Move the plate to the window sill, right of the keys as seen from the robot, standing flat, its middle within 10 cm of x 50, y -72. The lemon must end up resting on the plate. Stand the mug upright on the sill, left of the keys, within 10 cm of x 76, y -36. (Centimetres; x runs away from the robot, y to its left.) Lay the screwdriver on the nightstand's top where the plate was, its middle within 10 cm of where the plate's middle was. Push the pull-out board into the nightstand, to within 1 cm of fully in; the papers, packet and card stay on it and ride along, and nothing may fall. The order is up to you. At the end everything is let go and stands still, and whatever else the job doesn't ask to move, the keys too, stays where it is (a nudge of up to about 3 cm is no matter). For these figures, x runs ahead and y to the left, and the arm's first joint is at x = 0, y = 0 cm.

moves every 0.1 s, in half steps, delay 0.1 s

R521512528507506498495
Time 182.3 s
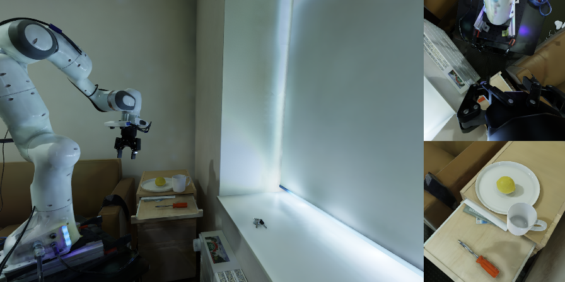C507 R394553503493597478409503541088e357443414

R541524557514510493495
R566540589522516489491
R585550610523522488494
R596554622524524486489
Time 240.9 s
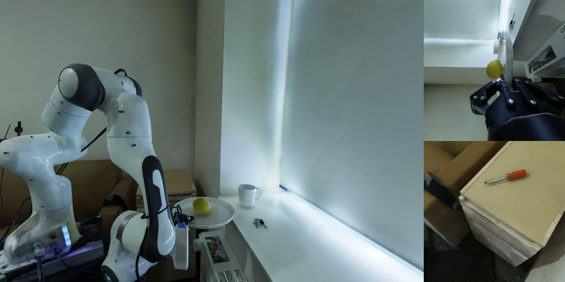C507 R483598442551504586498600497020e427478397

R567482363503534497490
R567484363503536497490
R573488368503536497490
R579494373504538498490
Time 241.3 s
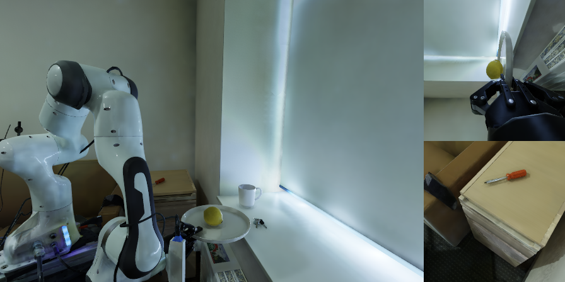C507 R491597424565505576497600496020e425478392

R594502396504540498490
R607514415503540500490
R617526447500540500490
R622534472500536500490
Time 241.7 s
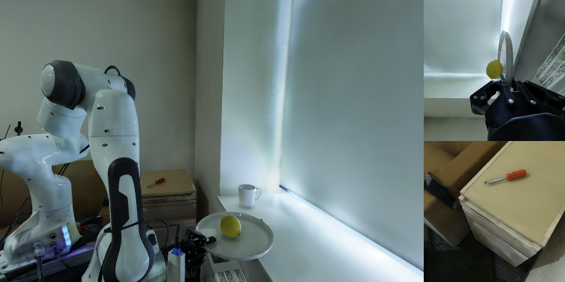C507 R505596405583503556497600498020e425479390

R626538493500534500490
R628540503499532502490
R623544506496530502490
R619544508496528502490
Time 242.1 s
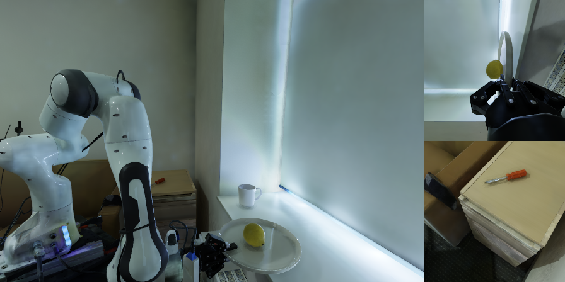C507 R522599402593503538496600501020e428483392

R593552507494520501490
R570558504494512501490
R546562502493504499490
R533562498493502499490
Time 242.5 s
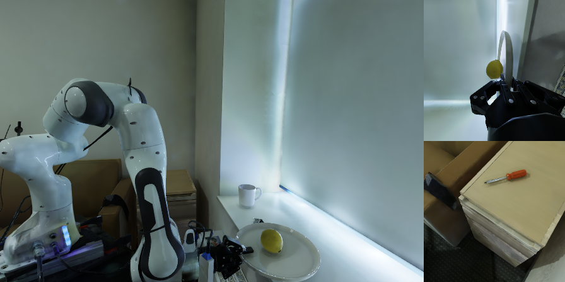C507 R533604404596504527496600502020e433488395

R524554499493500499490
R521546499
R520530504
R519518503
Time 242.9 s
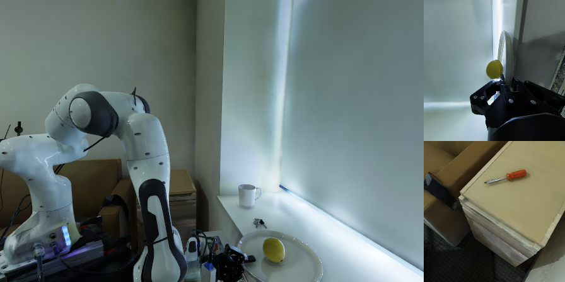C507 R535610403596505526495600501020e435493394

R517512504494498498522
R515510504496498499522
R513510506496498499522
R509516505496498502513
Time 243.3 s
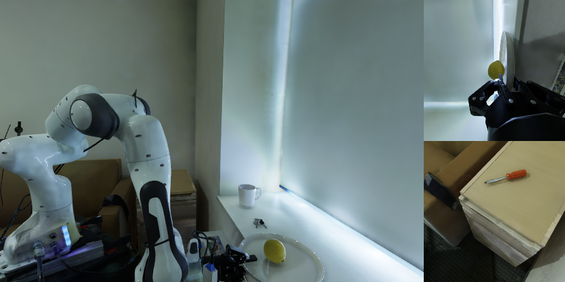C507 R536610403596503526496600501034e435494394

R505520507
R501522506
R501522506
R499520504
